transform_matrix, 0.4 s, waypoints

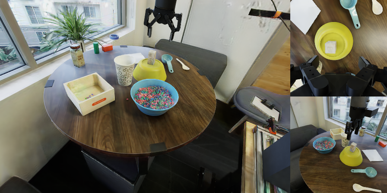R 663 -47 195, 0 0 -100, -97 -23 0, 81. Camera 422 509 396, 33 -67 -67, -85 -51 9
matrix: 0.233 -0.972 -0.004 0.663 -0.972 -0.233 0.004 -0.047 -0.005 0.003 -1.000 0.195; gripper: 0.081

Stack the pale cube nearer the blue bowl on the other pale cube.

matrix: 0.233 -0.973 0.000 0.640 -0.973 -0.233 0.003 -0.045 -0.003 0.000 -1.000 0.221; gripper: 0.085
